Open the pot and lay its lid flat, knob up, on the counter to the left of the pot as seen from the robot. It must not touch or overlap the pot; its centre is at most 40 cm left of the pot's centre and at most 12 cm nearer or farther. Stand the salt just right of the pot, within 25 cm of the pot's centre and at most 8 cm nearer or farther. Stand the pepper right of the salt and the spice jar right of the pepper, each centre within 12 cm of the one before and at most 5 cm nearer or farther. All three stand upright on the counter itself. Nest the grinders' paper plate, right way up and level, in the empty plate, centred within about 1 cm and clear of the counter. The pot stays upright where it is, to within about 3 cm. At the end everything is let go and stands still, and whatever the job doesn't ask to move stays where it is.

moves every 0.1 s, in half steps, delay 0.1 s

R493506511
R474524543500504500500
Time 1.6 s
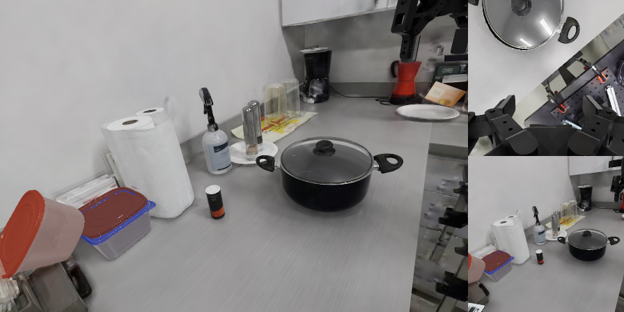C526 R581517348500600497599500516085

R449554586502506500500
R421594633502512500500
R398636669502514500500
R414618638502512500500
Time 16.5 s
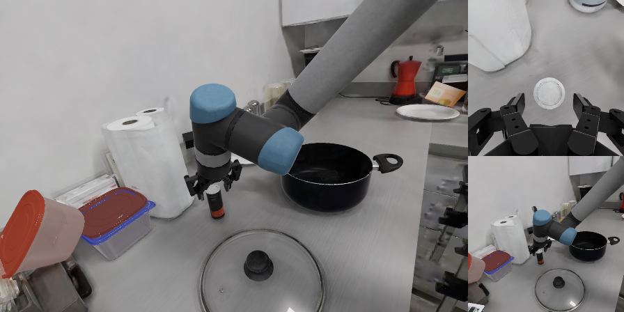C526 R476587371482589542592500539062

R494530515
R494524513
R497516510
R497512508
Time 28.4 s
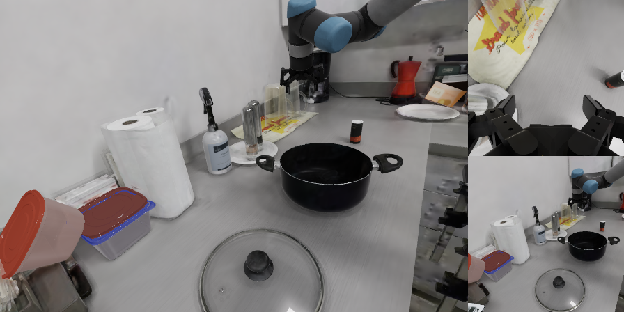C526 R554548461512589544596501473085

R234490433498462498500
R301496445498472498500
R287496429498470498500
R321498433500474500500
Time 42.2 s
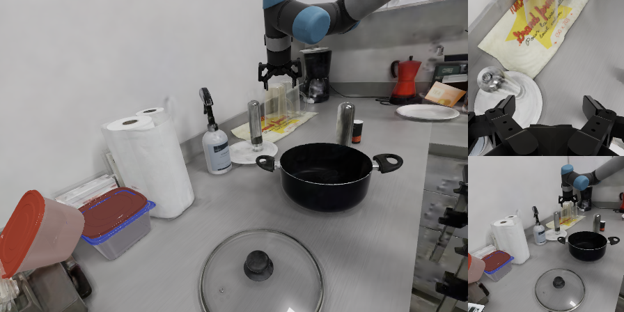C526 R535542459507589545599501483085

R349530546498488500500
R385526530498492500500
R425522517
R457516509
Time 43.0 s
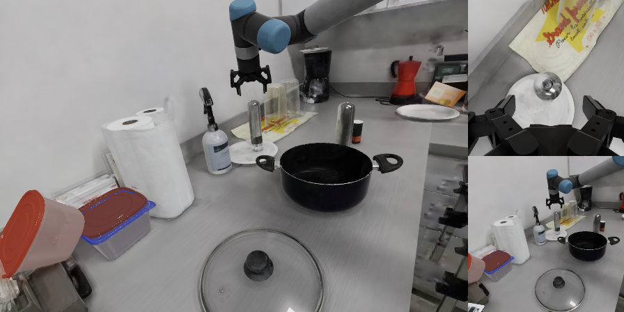C526 R513545466504589545599501489085

R498508500
R500506500
hold
hold
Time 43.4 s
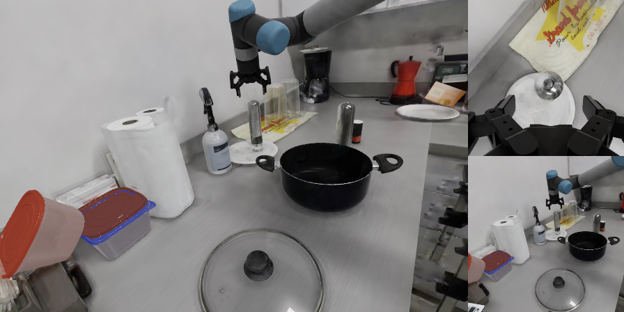C526 R512546466505589545599500489085

hold
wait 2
R501510504500500500493
R501520510500500500493
R502530516500500500493
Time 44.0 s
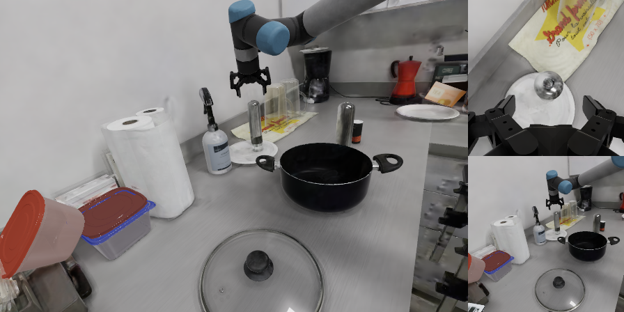C526 R512546466505589545599500489085

R501538520
R503538521
R503540523500498500494
R503540523500498500494
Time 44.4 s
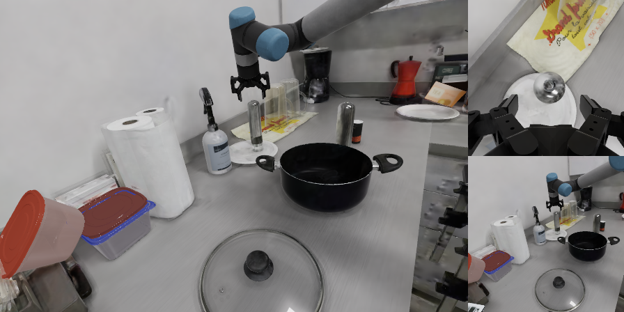C526 R512550468505589545599500489078

R505542525500498500494
R505542525
R505538523
R503536523
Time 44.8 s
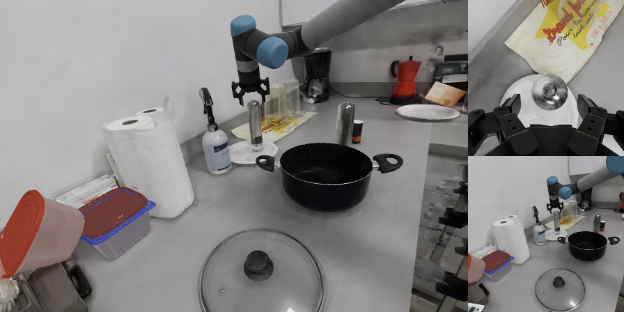C526 R512555470505589545599500489072

R503534521
R504528519
R504524517
R502518512
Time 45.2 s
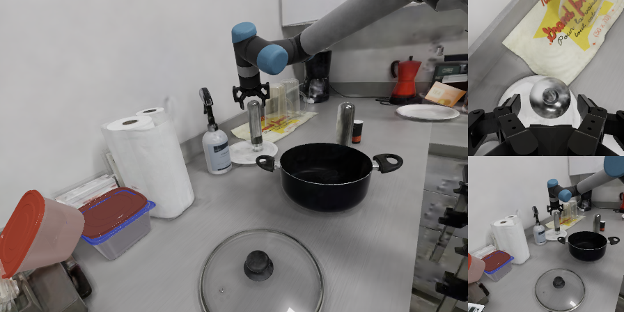C526 R513559472505589545599500489072

R503512510
R503508508500498500488
R503504506500498500488
R501502504500498500478
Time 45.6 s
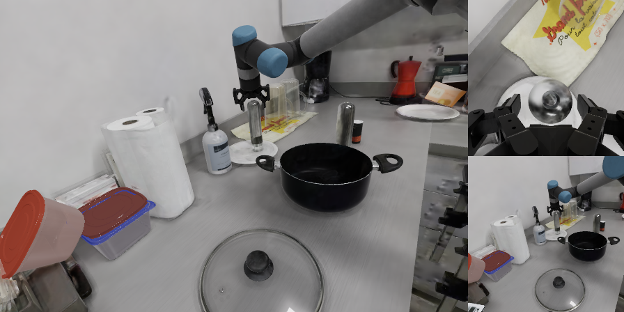C526 R513561473505589545599500489072

R501500504502500500478
R502498502500500500479
R502498502500500500480
R502496500500500498460
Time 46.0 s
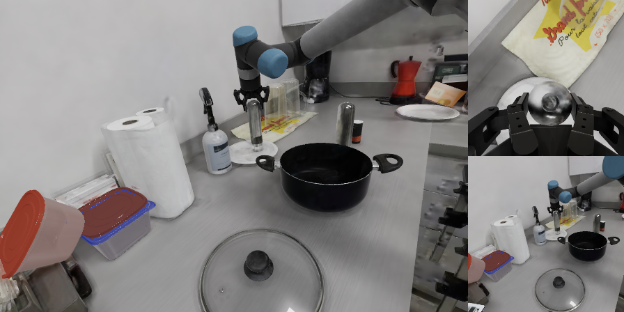C526 R513561474505589545599500489050

R500496500500500498460
R500478498500500498460
R500458498500500500460
R498440498500500500460
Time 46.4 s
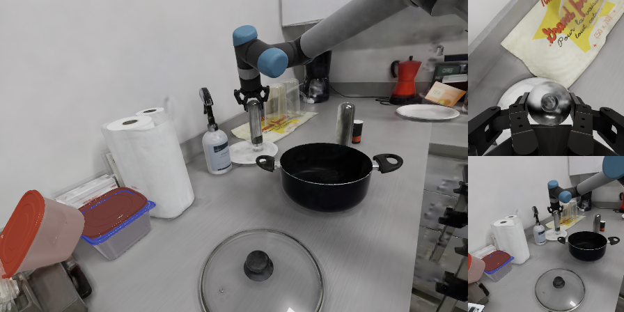C526 R513561474505589545599500489047

R498422498
R498430500
R498444500
R498460500
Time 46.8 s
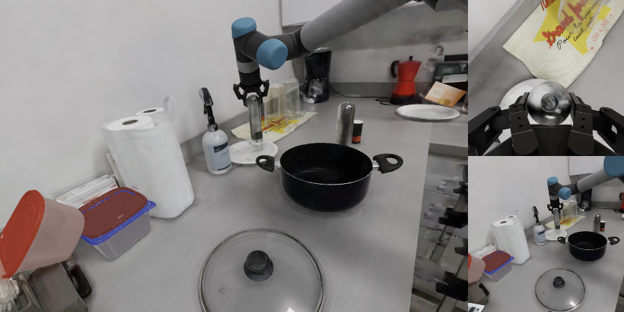C526 R513555474505590544599499489047

R498472498
R498478498
R498482498
R498488498
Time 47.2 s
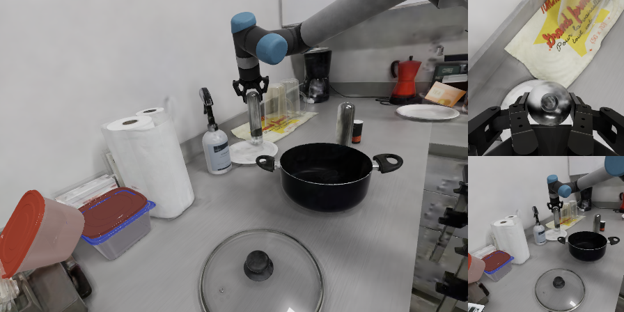C526 R513552474505589544599500489047

R498494500
hold
hold
R498504500
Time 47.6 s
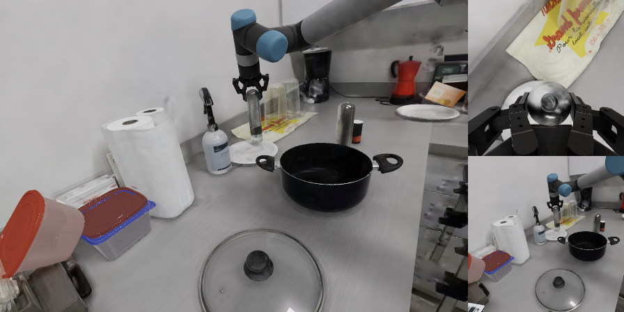C526 R513550474505589545599500489047

R500504498
R500504500
R500504500
R500504500
R500504500
R500504500
R500504500
R500504500
R500504500
R500504500
R500504500
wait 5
R510500501
R536498502500504500490
R578496504500508500490
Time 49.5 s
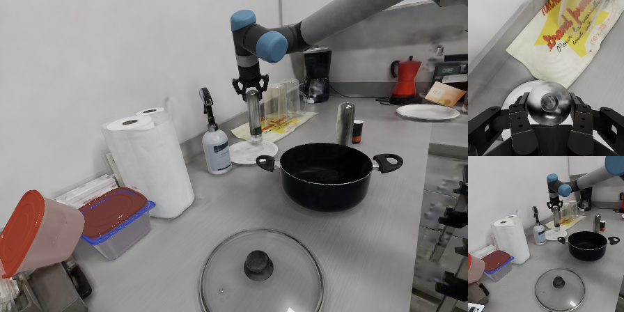C526 R513551474505589545599500489047

R629492502500514500490
R678488496502518500490
R722488483502524500490
R754492465502526500490
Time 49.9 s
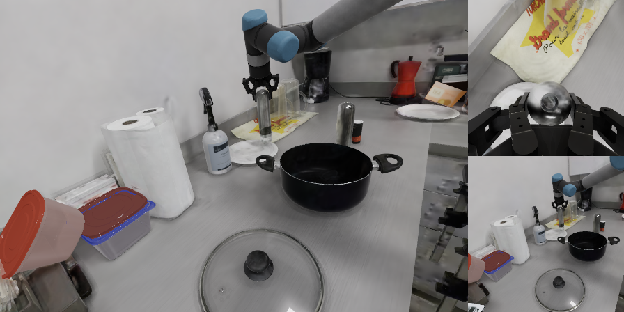C526 R526552474507589544599500484047

R704492467500520500490
R716496448500522500490
R722500429500524500490
R739506407500526500490
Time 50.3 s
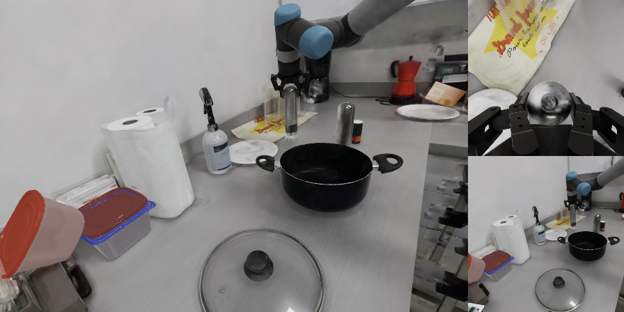C526 R553552470512589543597500474047

R691504421502520500490
R687508408502520500490
R674512401502520500490
R666514396500520500490
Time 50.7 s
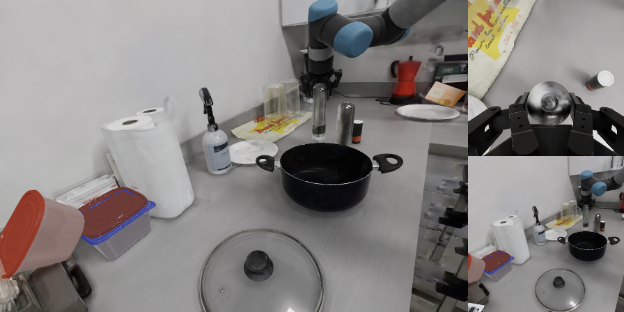C526 R578553460516589542593500464047

R648514399500518500490
R613510417500512500490
R574504443500508500490
R545500465
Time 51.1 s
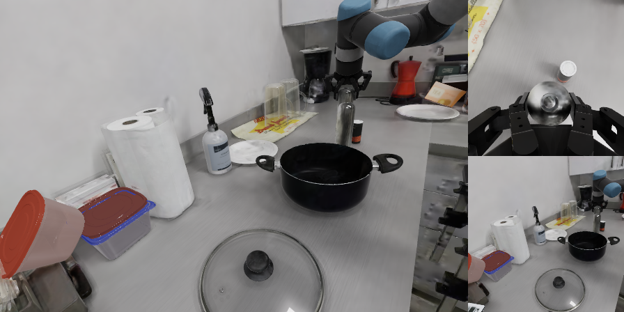C526 R595556449519589541590500457047

R522498483
R513496492
R506496497
R504494499
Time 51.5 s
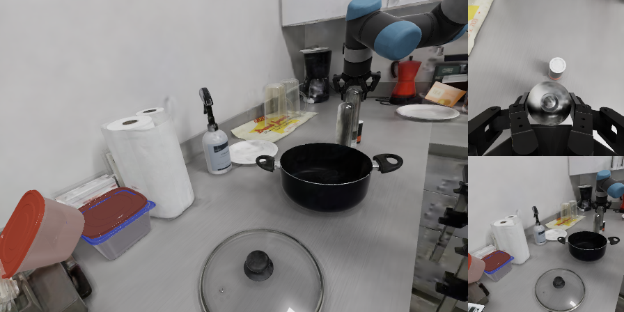C526 R599556446520589540590500456047

R504494499
R502496500
hold
hold
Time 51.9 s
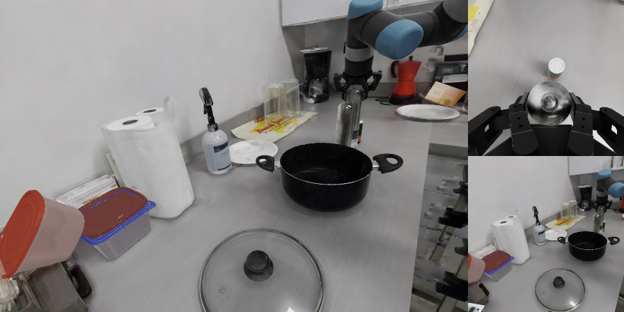C526 R600555446520589541590500456047

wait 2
R500510500
R500520500
R500530500
R500536500
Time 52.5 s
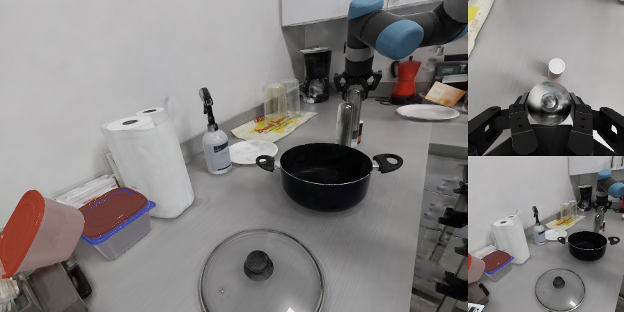C526 R600556446520589541590500456047

R500536500
R500532500
R500526498
R500520498
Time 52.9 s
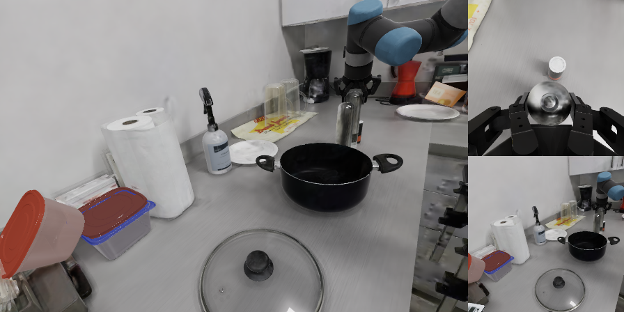C526 R600559446520589541590500456047

R500516498
R500512498
R500510498498500500529
R500510498500500500529
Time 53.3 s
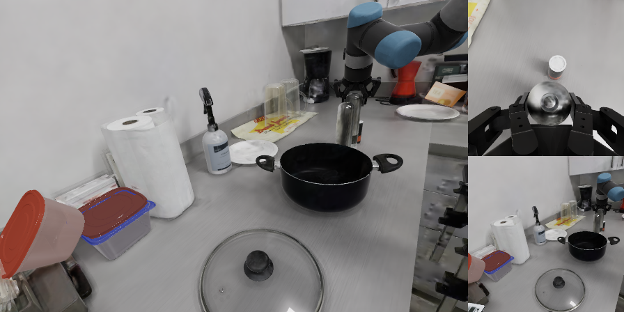C526 R600560446520589541590500456047

R497478494500500500533
R494448487500500500533
R480402481500502502532
R469364476500506502516
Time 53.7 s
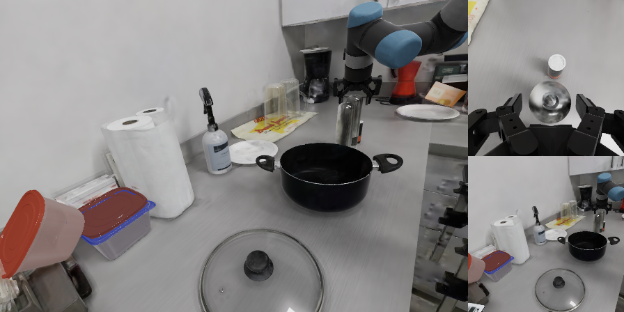C526 R600559445520589541590500456074

R456356480501510506506
R448358483501514508505
R457394489501512508500
R469426492501508506500
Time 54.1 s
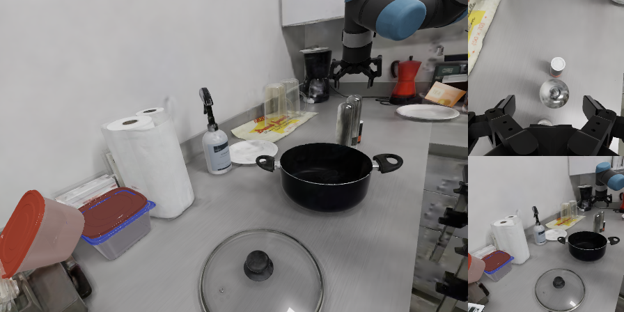C526 R595545443519590540589501454085

R480454496501506504500
R488472497
R492480499
R494486499
